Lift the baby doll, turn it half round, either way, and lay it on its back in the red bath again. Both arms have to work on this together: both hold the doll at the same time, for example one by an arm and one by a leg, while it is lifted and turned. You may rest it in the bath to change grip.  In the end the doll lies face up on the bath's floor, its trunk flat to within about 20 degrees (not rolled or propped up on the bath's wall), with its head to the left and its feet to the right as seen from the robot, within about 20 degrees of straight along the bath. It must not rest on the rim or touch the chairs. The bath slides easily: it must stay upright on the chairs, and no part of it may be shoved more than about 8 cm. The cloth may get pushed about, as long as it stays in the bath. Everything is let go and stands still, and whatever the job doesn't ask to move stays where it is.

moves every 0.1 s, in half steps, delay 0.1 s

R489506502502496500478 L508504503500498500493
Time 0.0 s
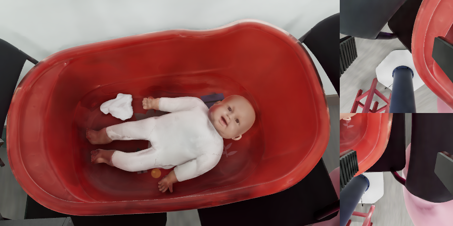C565 R598674347498600505599501516075e632656312 L404698306501600490564507577075e432672269

R474508508506490503478 L523506506500496500493
R472512510506488503485 L527508509502494500495
R472512510505490505500e519498497 L529508509502496500500
R472510508505490505500e523494498 L529508507500496500500
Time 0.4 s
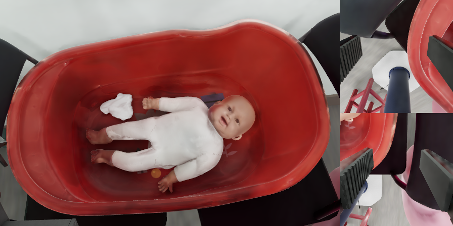C565 R593677348496600508597502523051e632657311 L407699307501600491560506580067e435673269

R485504506504492501500 L521506506
R481506507504492501500 L522506504500498500500e499508494
R474508508506490503500 L525508506500496502500e499510492
R472510508505490505500e514498498 L523510506500496502500
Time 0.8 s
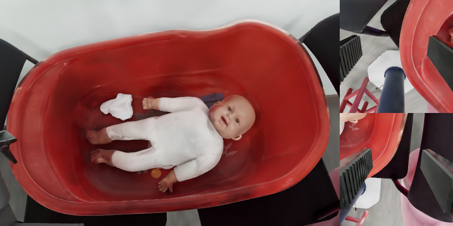C565 R591679349496599511596501529051e634657310 L410700309500600492556507582067e437673268

R470512507505488505500e518496499 L525508506502496500500
R476510508506490503500 L529508507502496500500
R474510508506490503500 L529508507500496500500
R479506507504492503500 L523508506e493508495
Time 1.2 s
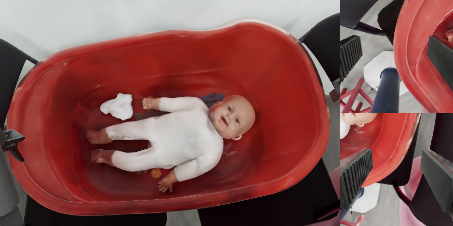C565 R585683351493599514593502536051e636658309 L414702311499600493552507585067e439674267

R477508506504492503500 L523508506500496500500e489510494
R472510508504490503500 L519508505502494502500
R470510507506488503500e510496500 L525508506502496502500
R470510507505488505500e514496498 L527508507500496500500
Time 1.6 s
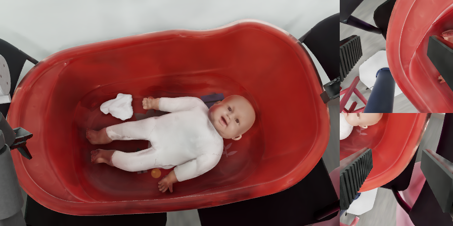C565 R580686351491598516590501544051e636659308 L417703312498600494548507587067e439676266

R476510508506490503500 L529510507500496500500e497508493
R472510508506490503500 L529510507500496500500e491510492
R477506504504492503500 L516506503
R479506507504492503500 L518506503500498500500
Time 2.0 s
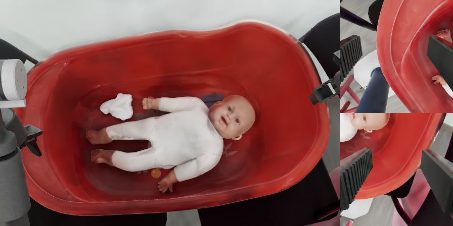C565 R577689353489598518587501549051e637660308 L422705314498600494545506589067e440677265

R474508508504490503500e510494500 L524508504502496500500
R470512507503490505500e510494500 L530510505500496500500e493508495
R474512508506490503500 L529510507500494500500e485508495
R472510508506490503500 L519510505499496504500
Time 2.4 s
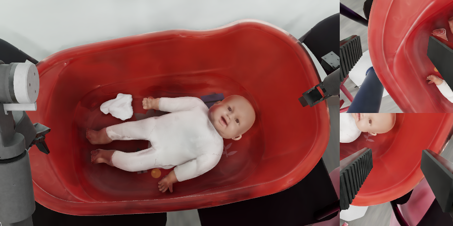C565 R571692354486597521583500556051e638661307 L426706316497600495539506592067e440677264

R471510505505490505500 L524510504500496502500
R479506505503492505500 L520506503
R479506505504492503500e508492503 L524506504500498500500e482506497
R474508508504492503500e508490503 L526508504502496500500e478508496
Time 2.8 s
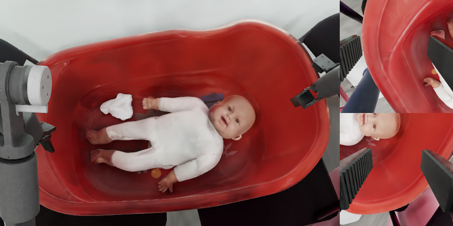C565 R567695355483596523579499562051e638662306 L430708317497600495535506593067e439678263

R474512508504490503500 L519510505502496502500
R472510510506490503500 L523510506500496502500
R470510507506490503500 L528510505500496500500e490502500
R471510505505488505500 L530510505500496500500e484504499
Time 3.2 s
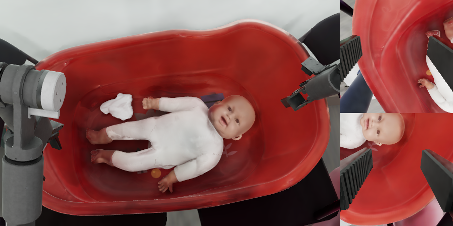C565 R563698356480595525574498567051e639662305 L434710319496600496531505595067e438679263

R477506504503492505500e508492501 L516508503500498502500
R479508505502494502500e507488505 L518506501500496502500
R476512508504490501500 L524508504500496500500e488502500
R472508510506490503500 L528510505500496500500e481502503
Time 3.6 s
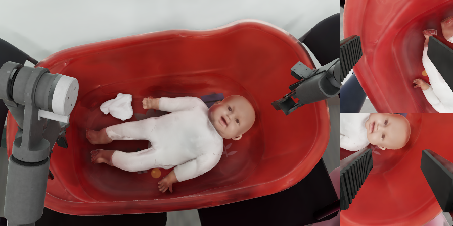C565 R559701357478594525570497572051e640662305 L437711320495600497527504596067e436679263

R470508507505490505500 L519510505500496502500
R470510507505490505500 L526510504500496502500
R473512506504490503500 L528510505500496502500
R479506505502492502500e505490505 L522506502e477500504
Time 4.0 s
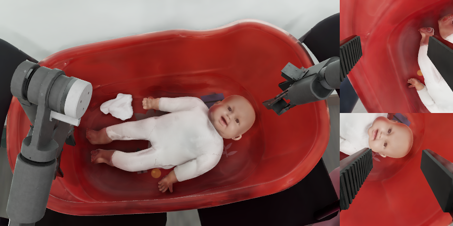C565 R554704359475593527564495577051e640663304 L440713322493600497522504597067e435679264

R477504506503492505500e507488505 L522508502500498500500e469500505
R476506510506492503500 L513510504502496502500
R474510508504490503500 L522510504500494502500
R472510508504490503500 L526510502500494500500
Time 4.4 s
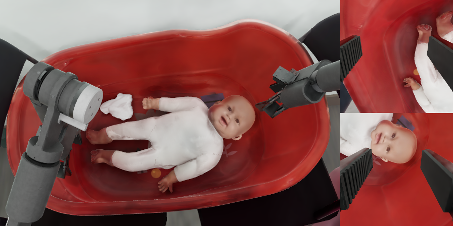C565 R550707360472592528559493581051e640663304 L443715323492600497518504598067e432679264

R472510508505490505500 L528510503500496500500e485496508
R470510507505490505500 L528510505500496500500e476494510
R477508504504494503500e501494504 L512508504
R477506504504492503500e501490506 L518508501500496502500
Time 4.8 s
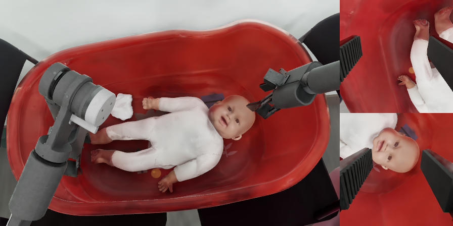C565 R546711360469591529553491584051e639665303 L447717325492600498514503599067e431678265

R474506508504490503500 L524510504500494502500
R474508510503490505500 L528510503500496500500e484492510
R472508510505490505500 L528510503500496500500e476490512
R472510508506492503500 L515510505501496504500
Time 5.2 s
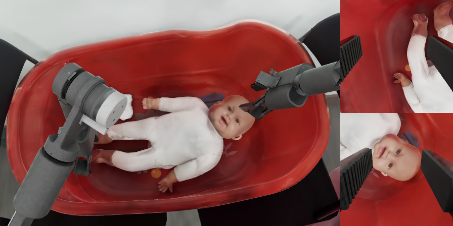C565 R541713362465589530546489588051e639665303 L451719327491600498508502600067e431677266

R471512505504490503500 L522510504500496502500
R477506504501492504500 L520508501
R479506507503494505500 L520510501500498500500e484490511
R474508510506492503500 L522510502502494502500e480488513
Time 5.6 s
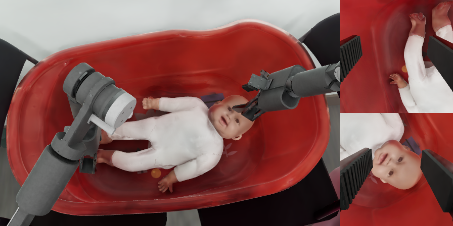C565 R537716363462588530540487590051e638666302 L455721328490600499504502600067e430676268

R470510507504490503500e493496505 L516510503499494504500
R470508507503490505500e495496505 L522512504500496502500
R472510508503490505500 L526512504500496500500
R472510510506490503500 L526512502500496500500e494486513
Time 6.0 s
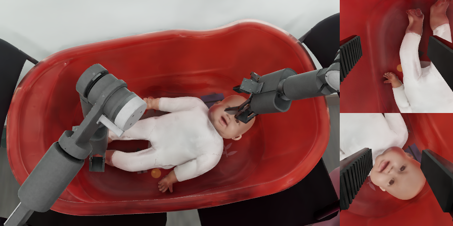C565 R533720364459586530534484593051e637667302 L457723330489599499500501600067e429674269

R477506506504494503500 L522510500500496502500e483484515
R477504506503494505500 L512508502499496504500
R474508508503490505500 L520512503500496502500
R472510508504490503500 L522514502500496500500
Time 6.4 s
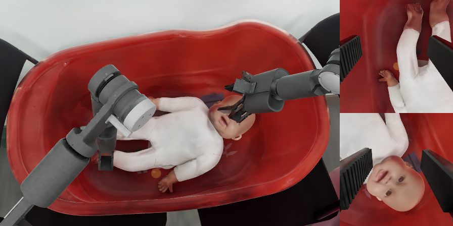C565 R528723366456585529527481594051e635668302 L461726331488599499495500600067e428672272

R470510509503490505500 L524512500500496500500e498486512
R470510507503490505500 L526514500500494502500e493482515
R474510508504492503500 L517512505501496504500
R479504507504494503500 L516508501
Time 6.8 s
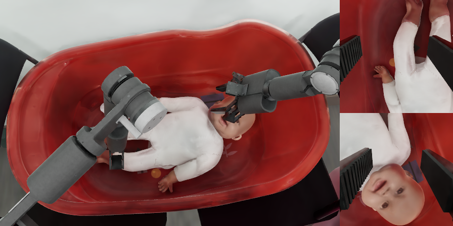C565 R524726367453584529520479596051e633669301 L464729333486599500491499600067e429670273

R479504507503494505500 L518510499498496500500
R474508508503492505500 L520514499500494500500e509490508
R472512510503490505500 L522514502500494502500e509490508
R472510510505490505500 L520514501500496502500
